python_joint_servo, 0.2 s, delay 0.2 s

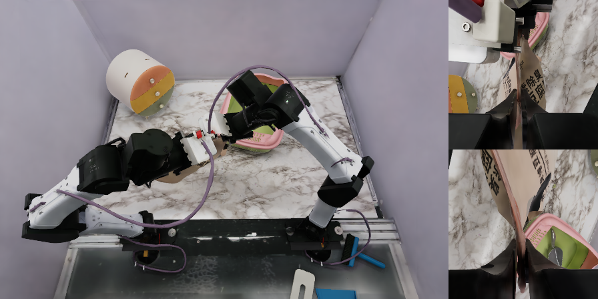R joints 51 98 124 -81 -19 -59, 216 4 331, 7 63 -78, 88 32 34, 9. L joints -75 61 93 -62 -23 17, 143 91 390, 60 -66 -45, -79 -41 -45, 6. Camera -175 10 951, 49 1 -87, -1 -100 -2
right.servo_j([0.898, 1.714, 2.172, -1.412, -0.334, -1.026])
right.gripper.move(0.009)
left.servo_j([-1.303, 1.063, 1.629, -1.082, -0.395, 0.300])
left.gripper.move(0.006)

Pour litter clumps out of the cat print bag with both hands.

right.servo_j([1.041, 1.698, 2.195, -1.553, 0.002, -1.080])
right.gripper.move(0.000)
left.servo_j([-1.640, 0.817, 1.057, -0.492, -0.828, 0.331])
left.gripper.move(0.000)
